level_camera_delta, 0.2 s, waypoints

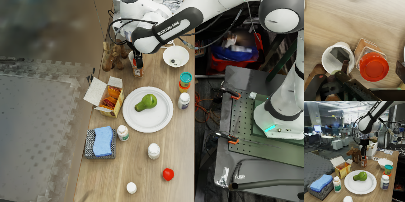R -64 898 649, 2 100 -1, 18 -1 -98, 72. Camera 1000, 0 89 45, 100 0 0

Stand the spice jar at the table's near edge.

R498502501501500503499
